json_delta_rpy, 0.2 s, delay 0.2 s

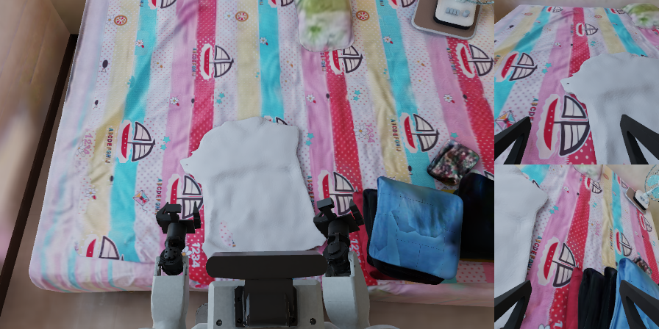R 415 -250 279, 83 -18 -52, 13 -85 50, 89. L 450 245 216, 93 -2 -37, -1 -100 2, 89. Camera 54 26 1418, 41 0 -91, -1 -100 -1

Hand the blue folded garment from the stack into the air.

{"right": {"position": {"x": -16.5, "y": -18.0, "z": -1.0}, "rotation": {"roll": -7.8, "pitch": 5.3, "yaw": -0.2}}}
